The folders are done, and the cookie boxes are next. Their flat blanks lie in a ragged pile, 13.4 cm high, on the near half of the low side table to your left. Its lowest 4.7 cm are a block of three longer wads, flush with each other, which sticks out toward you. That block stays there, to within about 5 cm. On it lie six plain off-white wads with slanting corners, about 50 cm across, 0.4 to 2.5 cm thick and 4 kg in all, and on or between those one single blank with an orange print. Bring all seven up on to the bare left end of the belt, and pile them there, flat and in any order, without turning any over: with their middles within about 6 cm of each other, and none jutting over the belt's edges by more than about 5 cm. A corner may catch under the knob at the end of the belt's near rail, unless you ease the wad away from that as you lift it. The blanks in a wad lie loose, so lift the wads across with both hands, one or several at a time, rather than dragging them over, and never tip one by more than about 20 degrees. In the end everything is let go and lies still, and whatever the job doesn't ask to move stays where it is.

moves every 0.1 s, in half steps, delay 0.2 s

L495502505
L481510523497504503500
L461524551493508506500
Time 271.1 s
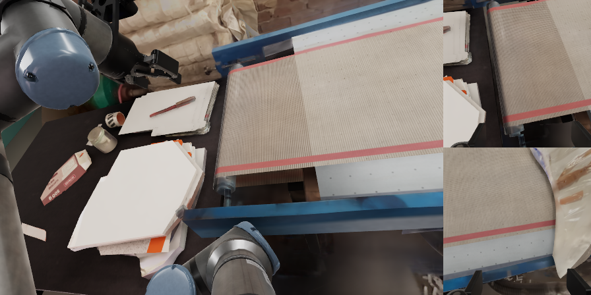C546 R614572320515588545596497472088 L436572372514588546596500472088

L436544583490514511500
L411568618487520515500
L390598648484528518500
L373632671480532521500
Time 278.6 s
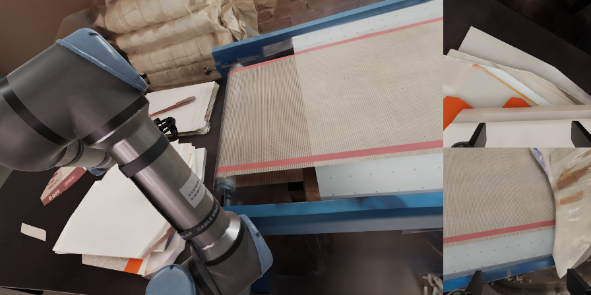C546 R614572320515588545596497472088 L378676406501600500541500409087

L487404446
L492434457
L495462472
L498482484
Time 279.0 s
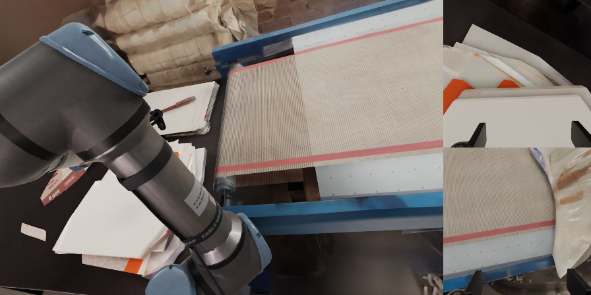C546 R614572320515588545596497472088 L376661400500600500541500409087

L500492492
hold
L500506502
L501508504
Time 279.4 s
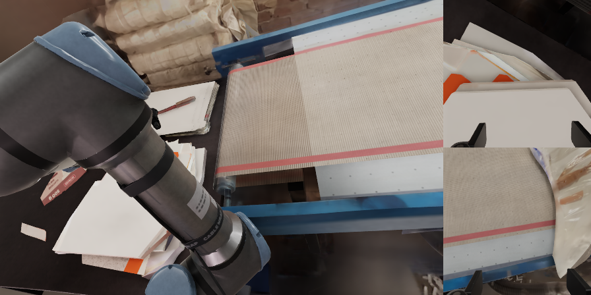C546 R614572320515588545596497472088 L375657396500600500541500409087

L501508506
L501508506
L501506504
hold
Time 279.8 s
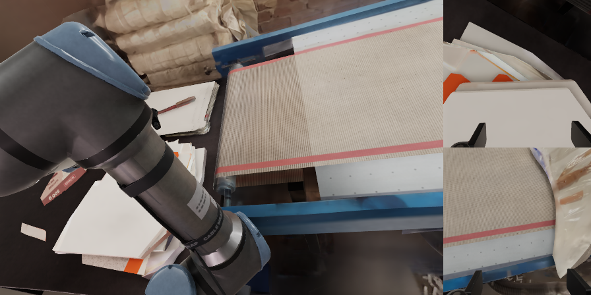C546 R614572320515588545596497472088 L375657396500600500541500409087

hold
hold
hold
L500496500
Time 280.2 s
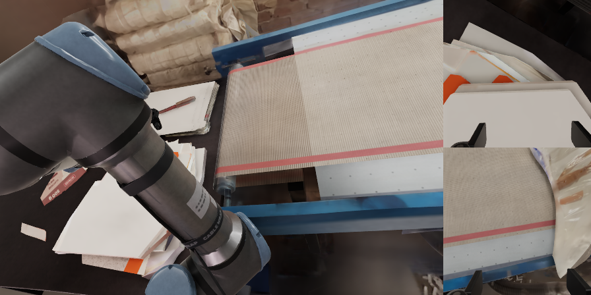C546 R614572320515588545596497472088 L376658397501600500541500409087

L500496500
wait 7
L495504495500498500500
L481508480497494497500
L461518458494488493500
L437528427489482488500
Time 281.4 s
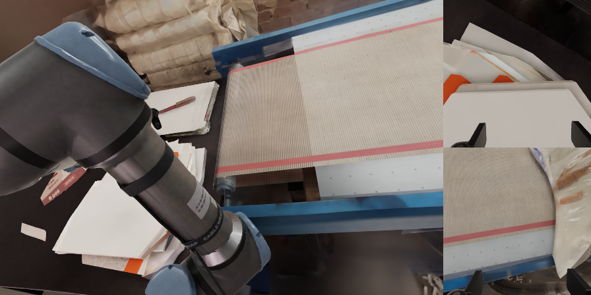C546 R614572320515588545596497472088 L375658397500600500542500409087

L416540393486474483500
L400550360484468475500
L391558329482460469500
L390562300482452461500
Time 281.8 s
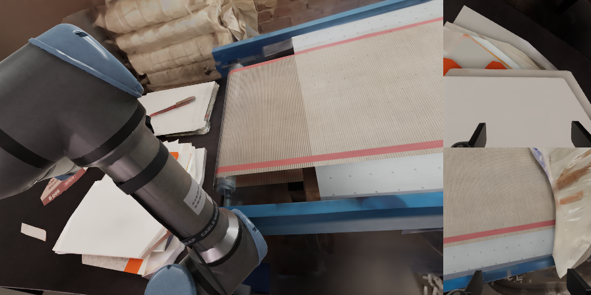C546 R614572320515588545596497472088 L368660389504600497548495412087

L396564274483446457500
L426550320487458464500
L439546307491454461500
L455544295494448456500
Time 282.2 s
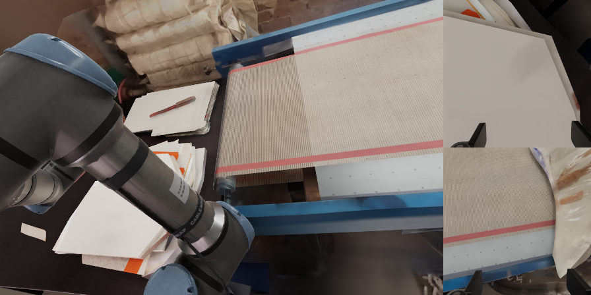C546 R614572320515588545596497472088 L354667367520598492561481423087

L468542273498440449500
L484538257503432444500
L507532256510426440500
L528522265516424440500
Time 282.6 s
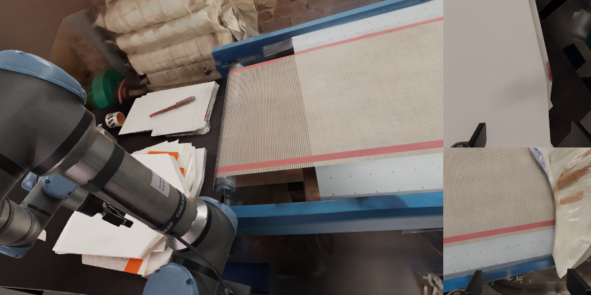C546 R614572320515588545596497472088 L347672343538592495572467438087

L546512283523420441500
L560502304530420443500
L567492327535420448500
L571484351538420454500
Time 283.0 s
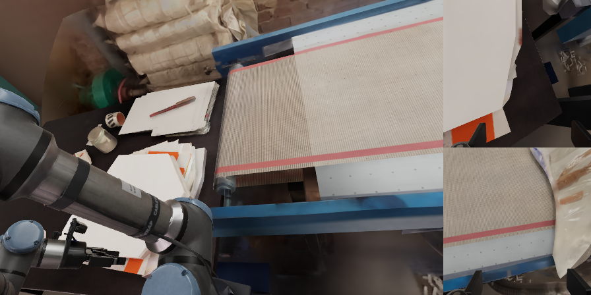C546 R614572320515588545596497472088 L349675314558580515578451460087

L571476376540422460500
L568470397541426465500
L560466416540430470500
L553466432539436476500
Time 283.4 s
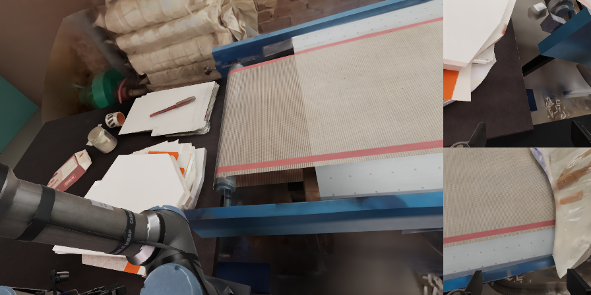C546 R614572320515588545596497472088 L357673294562563546577440478087

L544466444535444481500
L535470457532452486500
L527474469524462490500
L520482479519472493500
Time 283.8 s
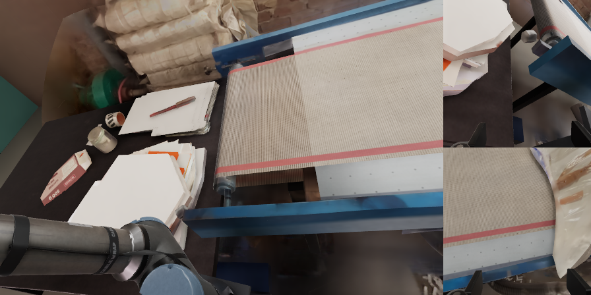C546 R614572320515588545596497472088 L363669285552548570575435489087

L514488488511482495500
L507494494507490496500
L504496499503494497500
hold
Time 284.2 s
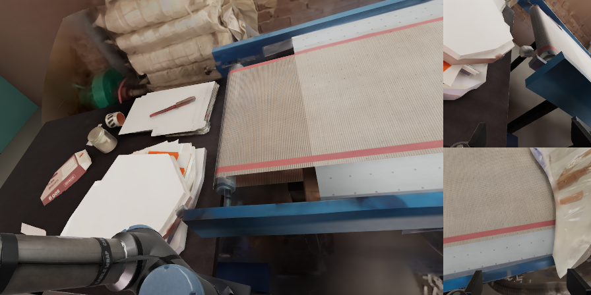C546 R614572320515588545596497472088 L365667281544540580574433493087

hold
hold
hold
hold
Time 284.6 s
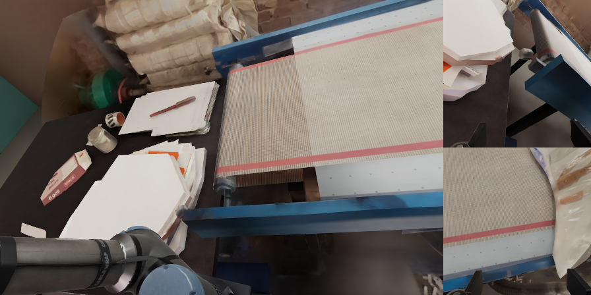C546 R614572320515588545596497472088 L366666281543539582573432494087

L499512506501494496500
L497542521504478485500
L490580546509452467500
L485612574514426445500
L477630602521406425500
L468628625529392409500
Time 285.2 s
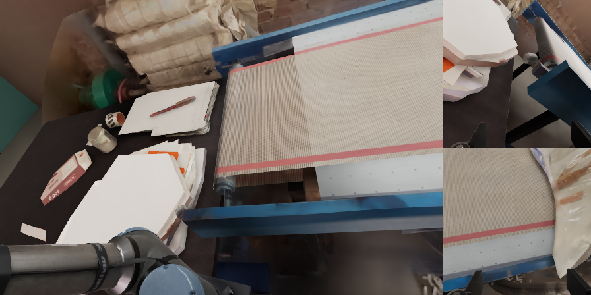C546 R614572320515588545596497472088 L366671284537535586569428499087

L459610635538388400500
L452580633544394401500
L450548615544408411500
L457524586537430431500
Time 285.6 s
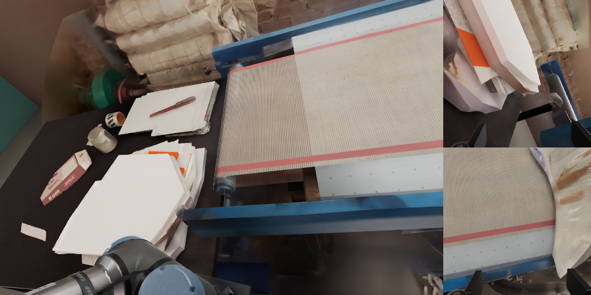C546 R614572320515588545596497472088 L362686298506517598537408513087

L468510555526454455500
L481504531516474473500
L489502515509486487500
L496502507505494495500
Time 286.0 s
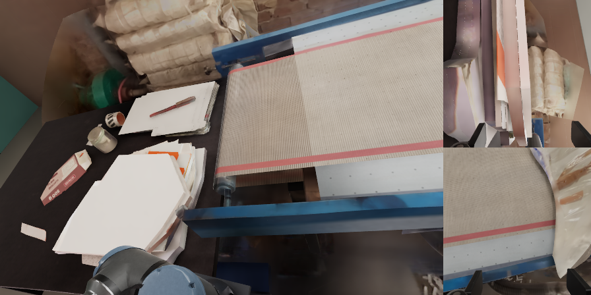C546 R614572320515588545596497472088 L357691309477504597503400504087

hold
hold
hold
hold
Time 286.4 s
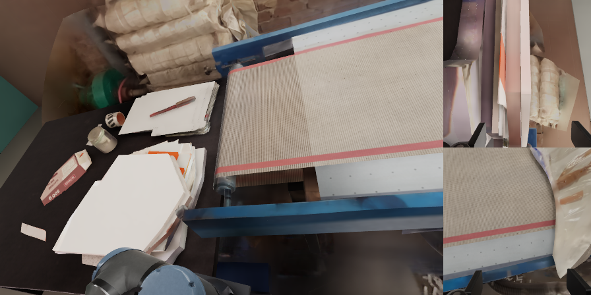C546 R614572320515588545596497472088 L356691311473501596499400501087

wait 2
R496498507
R486492526501498504500
R467482557502496508500
R441472597505492511500
R412462639506490517500
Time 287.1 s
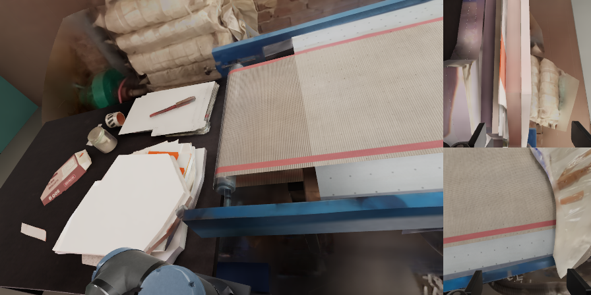C546 R614572321515588545596498472088 L356691311473501596499400501087

R379456679508486523500
R343456717509484527500
R368466678506486523500
R338470698506484525500
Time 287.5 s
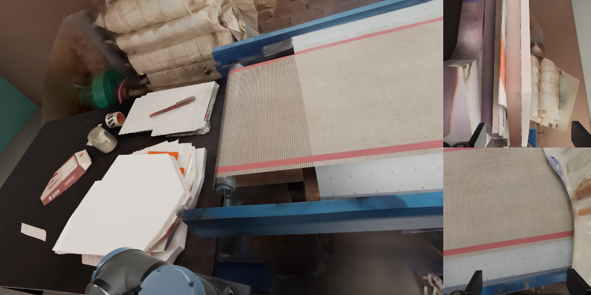C546 R605568336507588547597505476088 L356691311473501596499400501087

R302478719505482530500
R335486678504486524500
R290496703503482530500
R339500650501486522500
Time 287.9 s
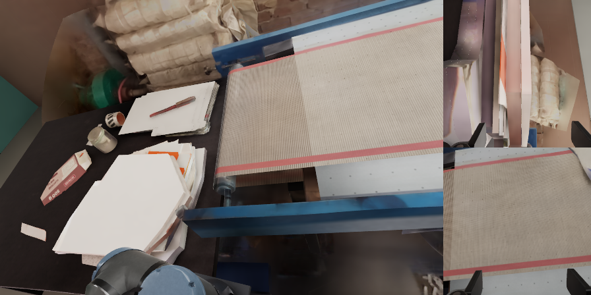C546 R585564360495587549597516483088 L356691311473501596499400501087

R286512677501482529500
R333512633499486521500
R268530665498482527500
R318526624499486521500
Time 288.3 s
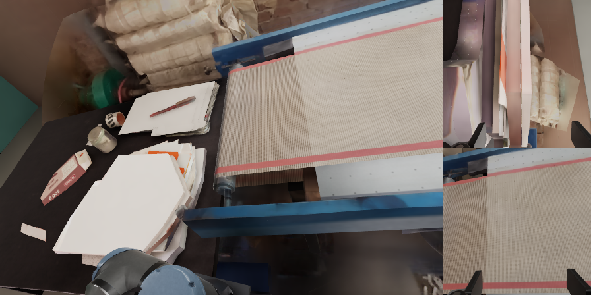C546 R563564382482585549596526489088 L356691311473501596499400501087

R250548649496482528500
R303540611497486521500
R233566630494482528500
R291554596495486522500
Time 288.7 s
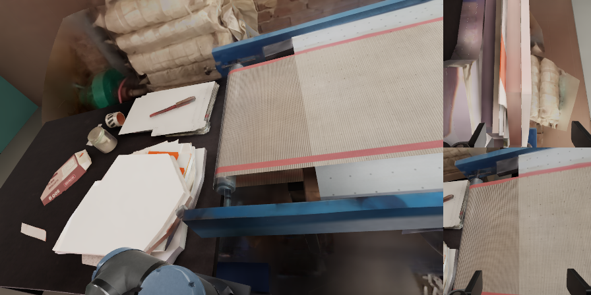C546 R538568399470583547593536495088 L356691311473501596499400501087

R224584608492480529500
R284568577495484522500
R219600580492478527500
R281580557493484520500
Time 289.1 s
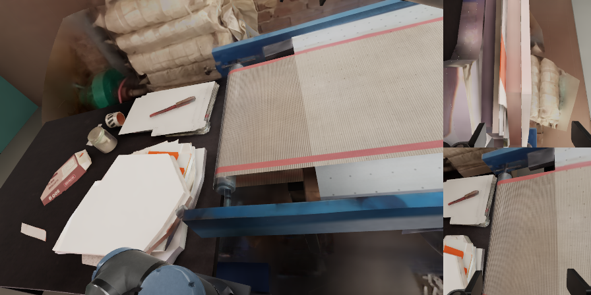C546 R510575413459581543589545501088 L356691311473501596499400501087

R218614552490478527500
R282592534493484520500
R226628523488478526500
R289602512490484519500
